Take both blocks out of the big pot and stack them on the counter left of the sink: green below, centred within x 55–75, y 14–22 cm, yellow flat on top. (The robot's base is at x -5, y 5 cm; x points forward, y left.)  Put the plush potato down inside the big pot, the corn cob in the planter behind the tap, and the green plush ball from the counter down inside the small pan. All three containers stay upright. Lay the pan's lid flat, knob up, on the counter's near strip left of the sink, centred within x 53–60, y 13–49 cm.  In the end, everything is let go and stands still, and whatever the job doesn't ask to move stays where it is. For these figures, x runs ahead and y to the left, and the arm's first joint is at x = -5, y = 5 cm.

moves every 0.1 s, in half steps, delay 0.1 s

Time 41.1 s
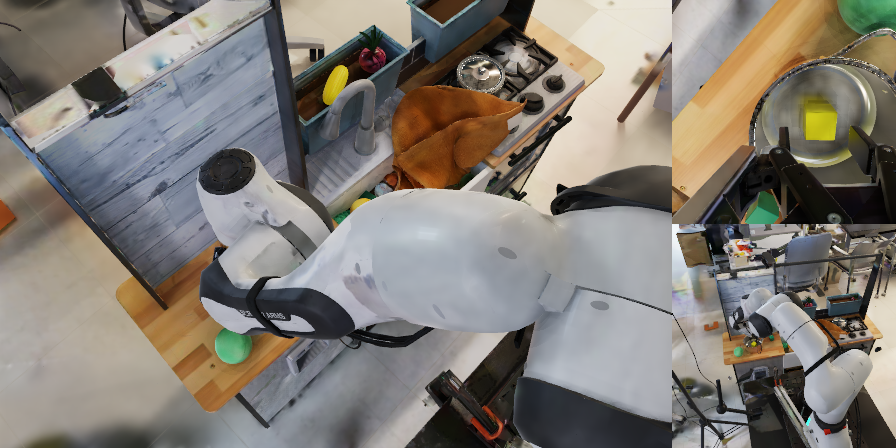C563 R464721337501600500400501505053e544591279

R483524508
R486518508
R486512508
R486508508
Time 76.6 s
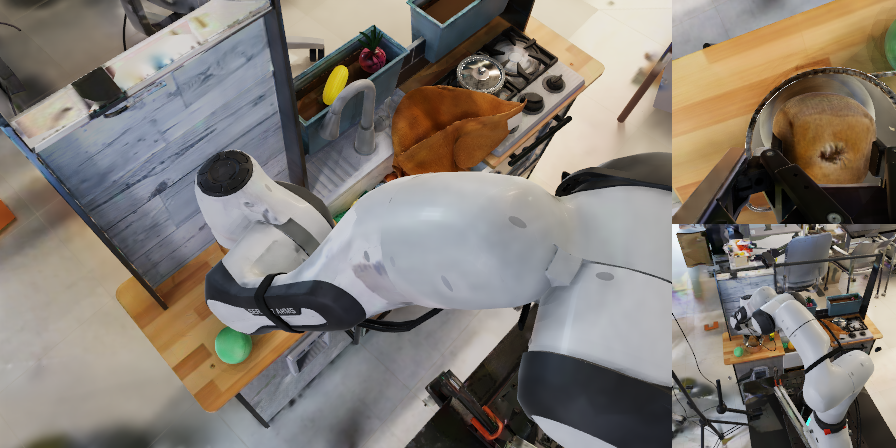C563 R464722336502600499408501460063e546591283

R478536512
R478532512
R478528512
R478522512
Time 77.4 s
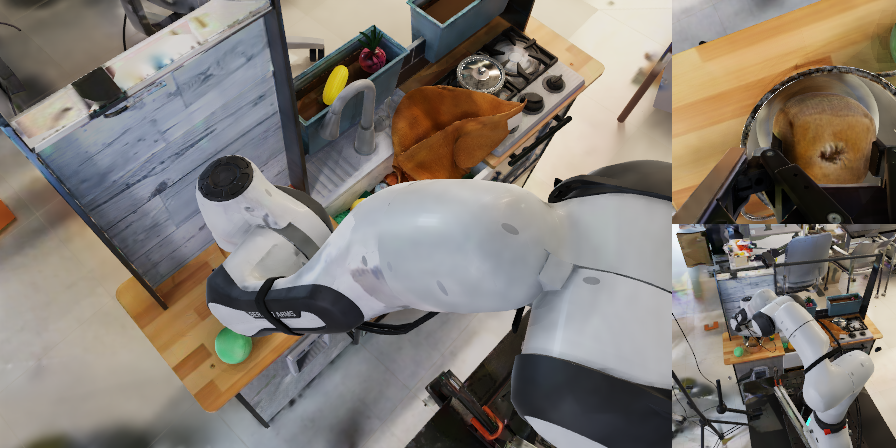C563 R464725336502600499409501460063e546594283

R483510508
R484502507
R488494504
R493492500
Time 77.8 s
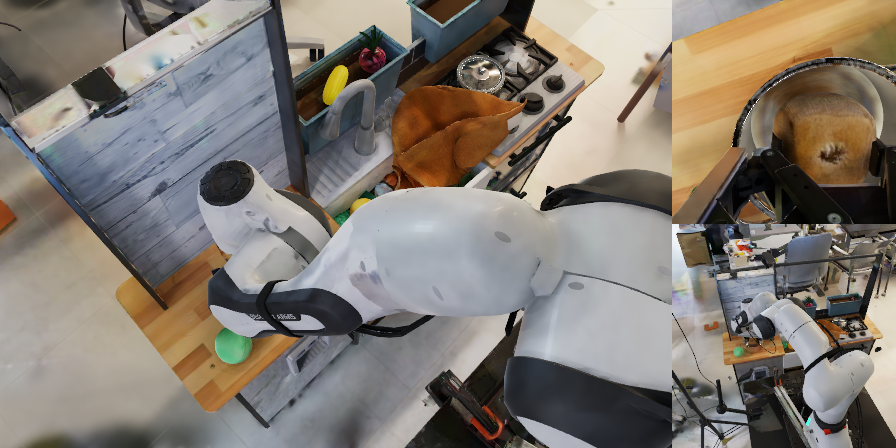C563 R462728338500600500409500459063e546598283

R498494499
R502496497
R505498496
R507498497
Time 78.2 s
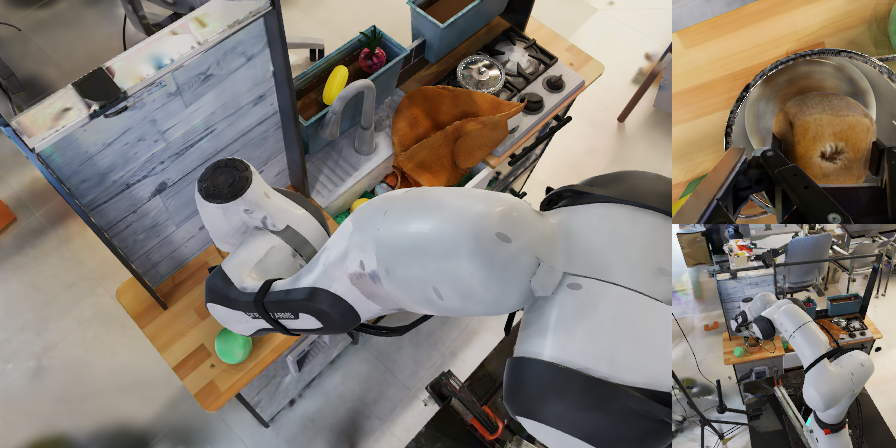C563 R461727338499600500408499460063e546598284

R507498497
R507498497
R507498497
R507498497
R507498497
R507498497
R507498497
R505498496
R504496498
R504496498
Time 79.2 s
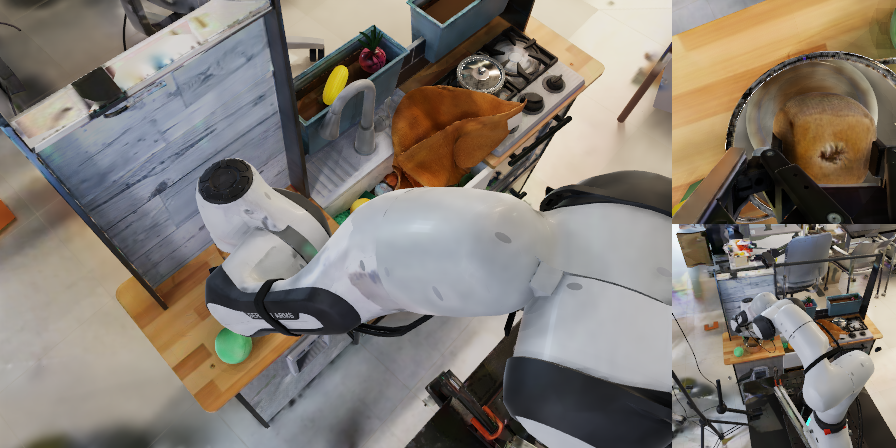C563 R461727338499600500408500460063e546598284

R501496498
R501496498
R501494498498500499519
R501494498500500500519
R500496500500500500519
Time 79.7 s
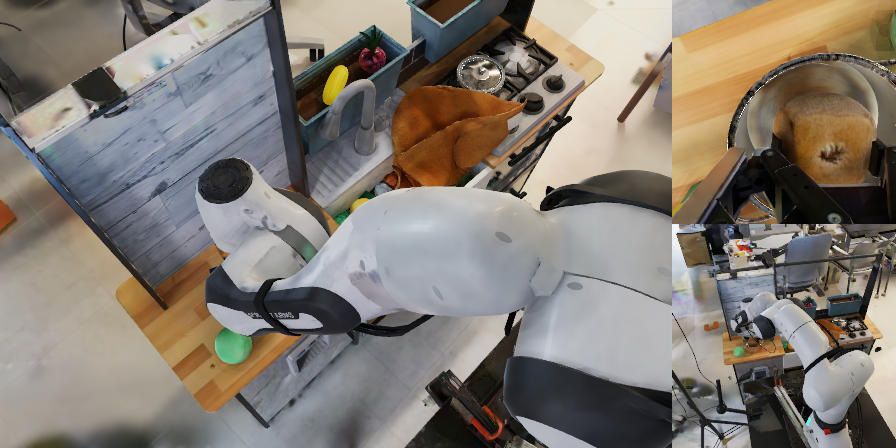C563 R461727338500600500408500460066e546598284

R500498500500500500513
hold
R501500498
R500478500
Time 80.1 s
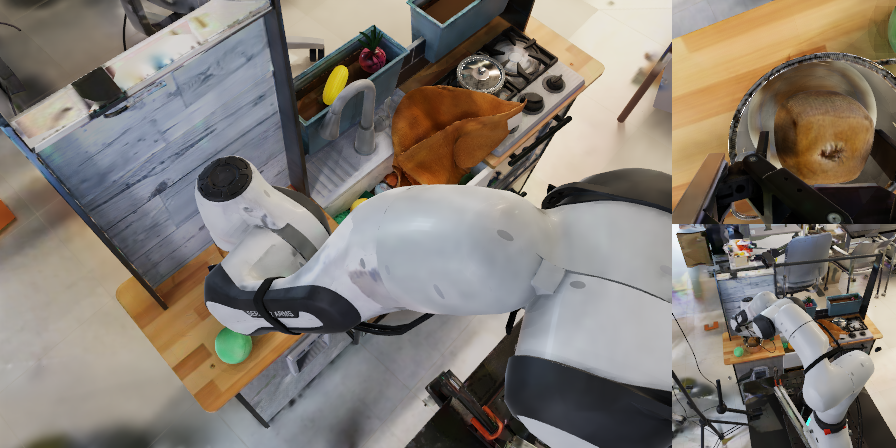C563 R461727338500600500408500460082e546597284

R500454500
R505422503
R514400508
R539410524501500498500
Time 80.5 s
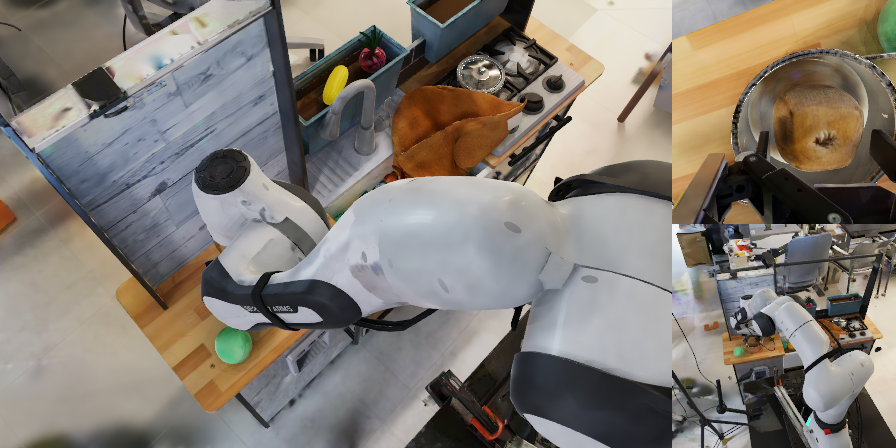C563 R461721338499600500408499460082e546593283

R562428536504500498500
R565456535
R572476539504498500500
R572486547505498503500
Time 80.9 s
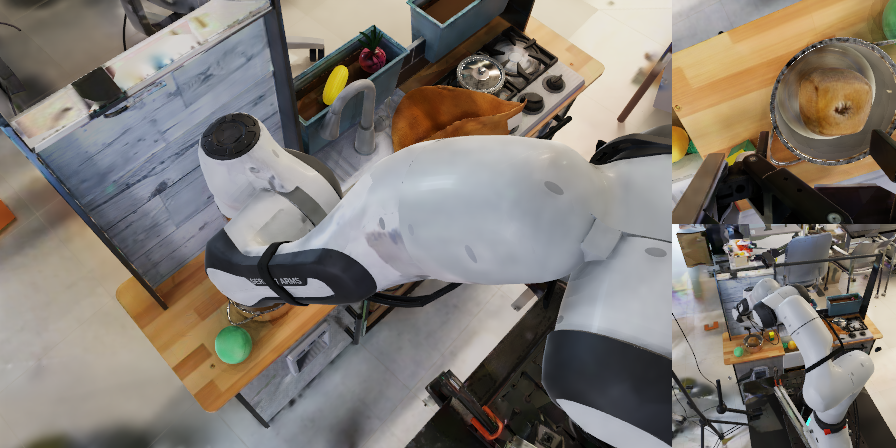C563 R468710343501600501407501463082e549581283

R576488556507498504500
R556490546506498506500
R555486548507498507500
R554482550507498507500
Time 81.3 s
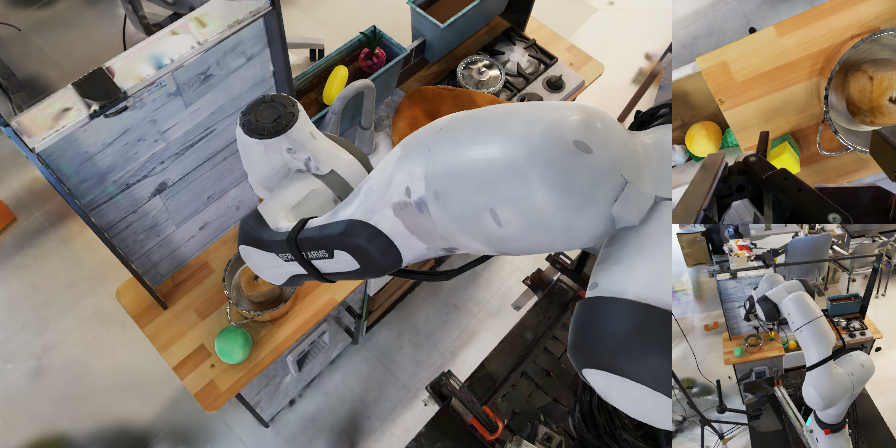C563 R479709349502600502407502464082e552575286

R562480556507498507500
R547484545507496507500
R550482549507496507500
R550482552507496507500
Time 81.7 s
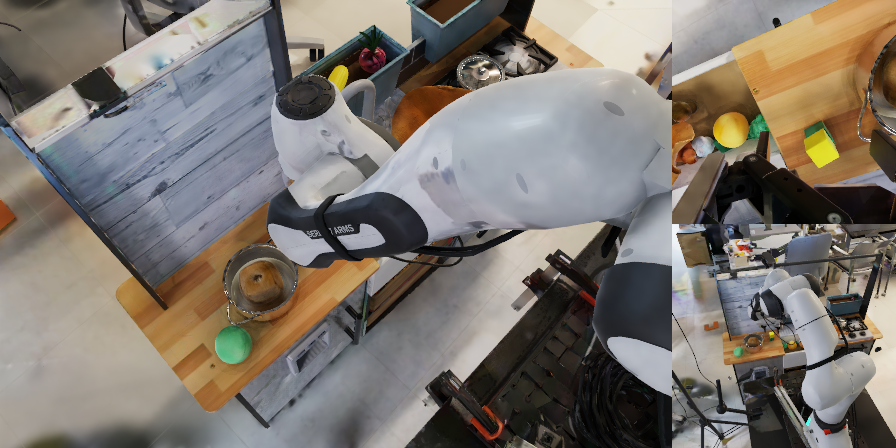C563 R489707356501600504406502466082e555571288

R558482559509498505500
R545484549507496507500
R548484553507496507500
R548484555509496508500
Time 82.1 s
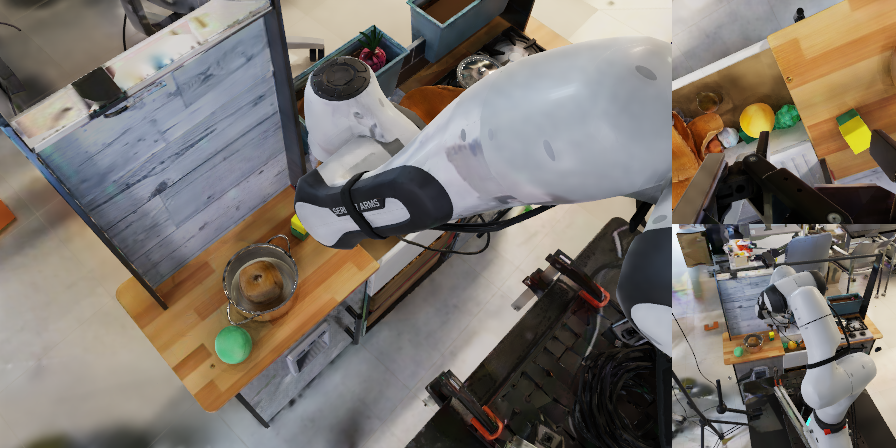C563 R498705363501600506406503467082e559567290

R556482562510498506500
R540484553509496505500
R543484557509496505500
R545484560509496508500
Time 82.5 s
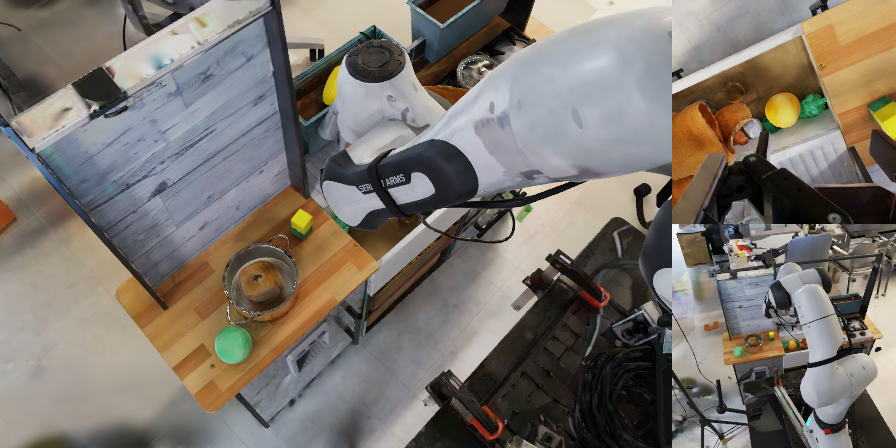C563 R507703369501600508405503469082e562564292

R553484570510496506500
R542488558510496506500
R541488563510496506500
R542488566510496506500
